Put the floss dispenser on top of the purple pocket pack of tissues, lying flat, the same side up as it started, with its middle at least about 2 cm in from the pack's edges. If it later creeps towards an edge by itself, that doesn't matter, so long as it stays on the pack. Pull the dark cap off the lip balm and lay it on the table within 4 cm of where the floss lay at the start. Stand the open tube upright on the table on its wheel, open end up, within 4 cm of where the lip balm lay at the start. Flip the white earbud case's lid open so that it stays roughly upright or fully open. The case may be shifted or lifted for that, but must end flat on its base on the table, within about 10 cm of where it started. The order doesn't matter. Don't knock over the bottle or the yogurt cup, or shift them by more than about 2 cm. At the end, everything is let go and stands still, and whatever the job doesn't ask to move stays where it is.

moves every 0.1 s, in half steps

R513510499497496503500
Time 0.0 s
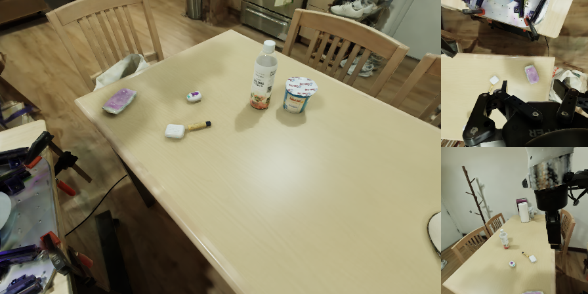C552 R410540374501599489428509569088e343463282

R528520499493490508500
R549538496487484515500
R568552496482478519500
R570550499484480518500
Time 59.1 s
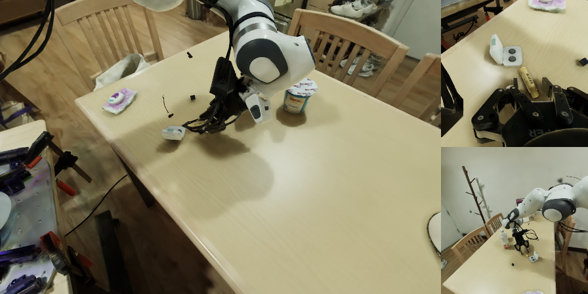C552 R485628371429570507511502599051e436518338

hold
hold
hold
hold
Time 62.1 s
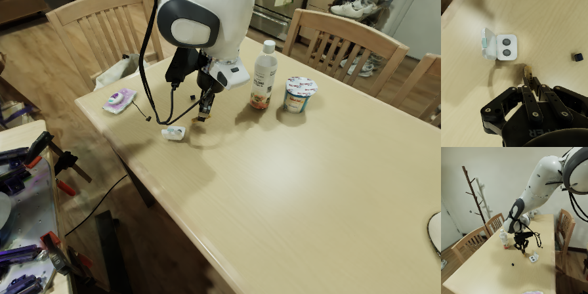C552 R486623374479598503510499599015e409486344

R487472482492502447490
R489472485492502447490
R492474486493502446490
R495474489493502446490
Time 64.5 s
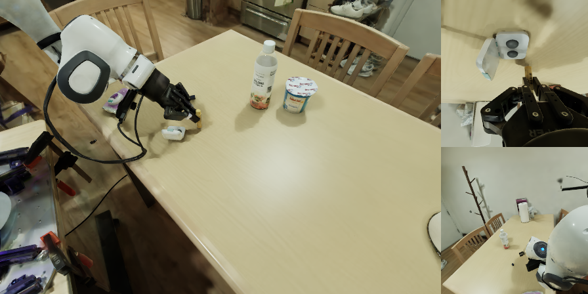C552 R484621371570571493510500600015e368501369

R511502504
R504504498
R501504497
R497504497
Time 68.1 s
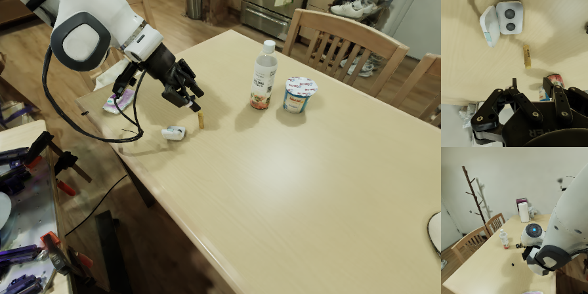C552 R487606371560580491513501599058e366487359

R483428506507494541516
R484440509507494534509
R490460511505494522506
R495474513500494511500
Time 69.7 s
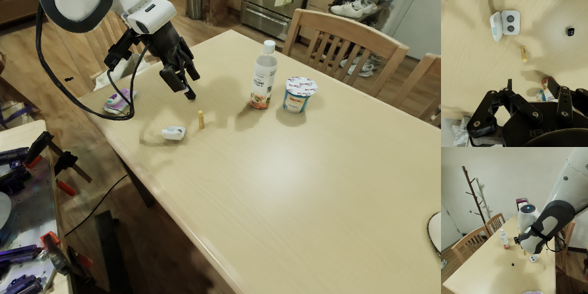C552 R485597372545589496510500599071e368474346

hold
hold
hold
hold
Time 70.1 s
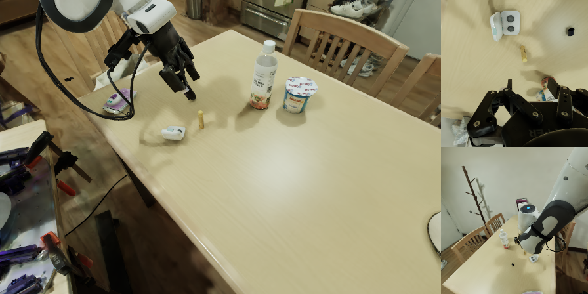C552 R485597372545589496510500599071e368474346

hold
hold
hold
hold
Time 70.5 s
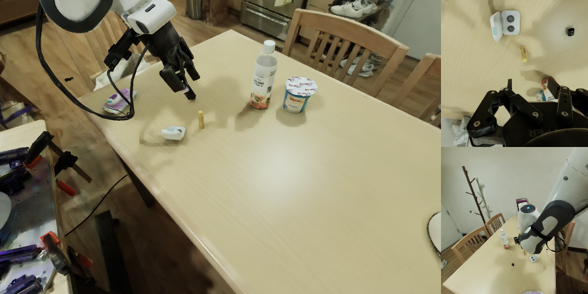C552 R485597372545589496510500599071e368474346

hold
hold
hold
hold
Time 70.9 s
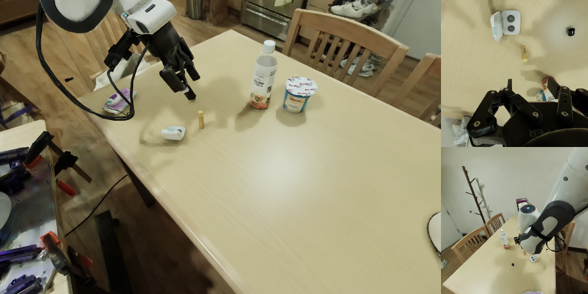C552 R485597372545589496510500599071e368474346

done
